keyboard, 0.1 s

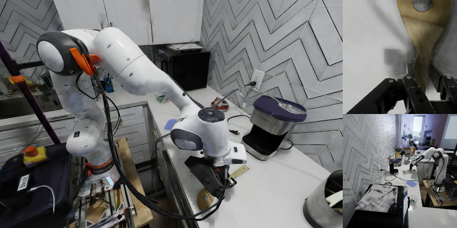R 189 551 299, 24 97 -4, -48 15 86, 29. Camera 573, -1 57 82, 100 2 0

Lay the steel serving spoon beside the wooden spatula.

> a2 r10
